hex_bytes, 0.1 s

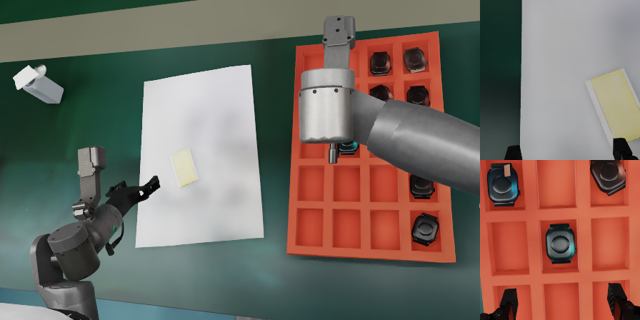R -27 672 278, 2 95 31, 100 1 -8, 71. L -465 777 235, -3 76 65, 100 -2 6, 72. Camera 870, -28 91 31, 96 29 0

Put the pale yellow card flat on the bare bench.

8008008008008008000027F182E83483B7E67D7000
